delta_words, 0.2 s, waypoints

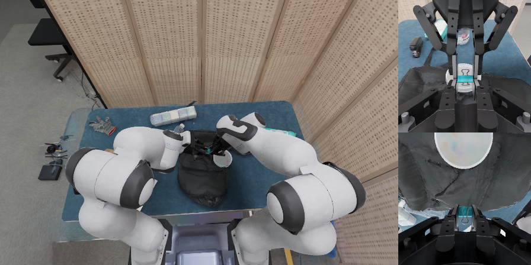R 67 979 475, -56 83 -3, 5 0 -100, 23. L 40 998 474, 82 58 4, 5 0 -100, 23. Camera 1160, 0 86 51, 100 0 0

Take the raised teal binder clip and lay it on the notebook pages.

R open 15 L close 23
